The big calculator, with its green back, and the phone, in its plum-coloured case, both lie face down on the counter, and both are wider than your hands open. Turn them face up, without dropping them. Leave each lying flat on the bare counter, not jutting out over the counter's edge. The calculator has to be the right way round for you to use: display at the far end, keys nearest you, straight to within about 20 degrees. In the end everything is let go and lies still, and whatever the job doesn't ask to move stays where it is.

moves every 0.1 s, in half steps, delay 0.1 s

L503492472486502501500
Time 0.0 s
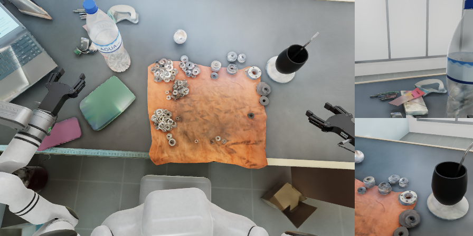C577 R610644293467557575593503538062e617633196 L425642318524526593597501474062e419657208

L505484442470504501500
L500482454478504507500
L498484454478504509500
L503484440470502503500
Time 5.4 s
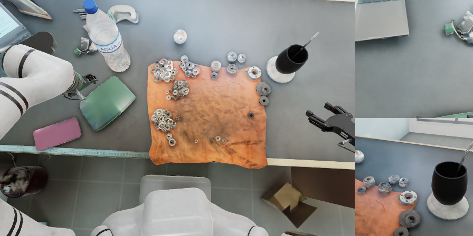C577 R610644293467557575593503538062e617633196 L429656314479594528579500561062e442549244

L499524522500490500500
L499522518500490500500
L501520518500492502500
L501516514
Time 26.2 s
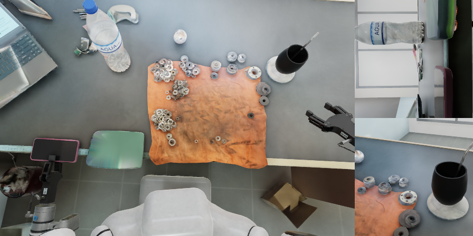C577 R610644293467557575593503538062e617633196 L403672257504500600500600500029e409620162

hold
hold
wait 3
L501500470500500500533
L499500440500500500533
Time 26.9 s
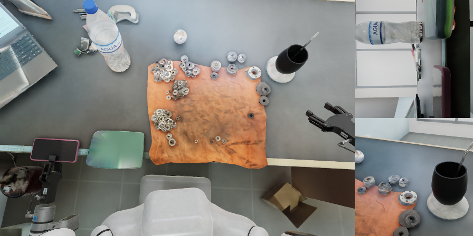C577 R610644293467557575593503538062e617633196 L403671255504500600500600500039e409621162

L498516454500500500522
L497528484500500500505
L498532502
L498532502
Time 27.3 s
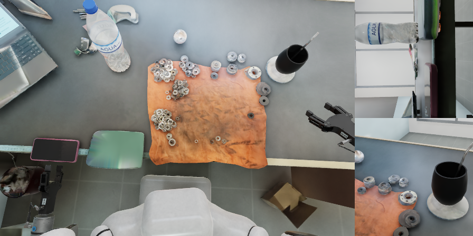C577 R610644293467557575593503538062e617633196 L402676249504501600499600499061e411623161

L500522506
L505514512
L505506518
L503506522
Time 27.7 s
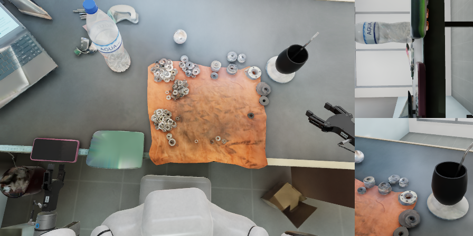C577 R610644293467557575593503538062e617633196 L402680250504501600499600499061e411627163

L503500526
L501498528
L501498530
L499498530
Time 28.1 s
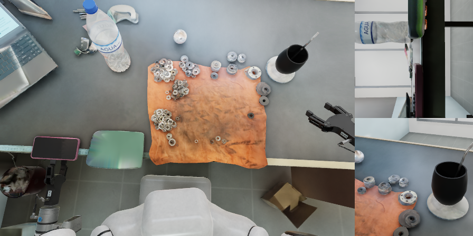C577 R610644293467557575593503538062e617633196 L402680255504501600500600499061e410628164

L501498530
L501498528
L501498518
L501496516
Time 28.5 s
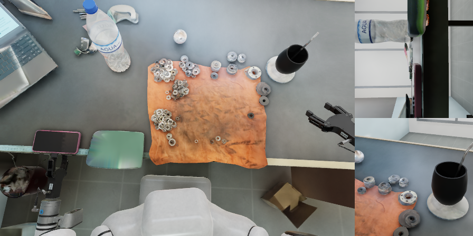C577 R610644293467557575593503538062e617633196 L403680260504501600500600499061e409628166

L501498518
L501496520e504506500
L499498518
L503500516
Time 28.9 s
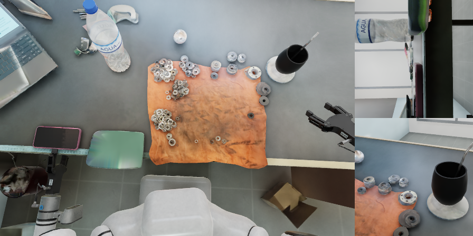C577 R610644293467557575593503538062e617633196 L402680263504501600499600499061e409628166

L503500516
L503496516
L500498510
L500498504
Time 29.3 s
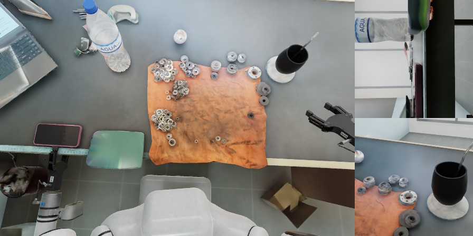C577 R610644293467557575593503538062e617633196 L403680265504501600500600499061e409629166

hold
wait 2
L499498472502504500500
L499498442502508500500
L502504454498506500500
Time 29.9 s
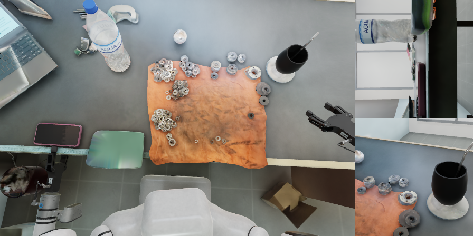C577 R610644293467557575593503538062e617633196 L402679261507499600500600501061e409629166

L512498453498510500500
L521490441500518500500
L514494451498514502500
L526490461498516502500
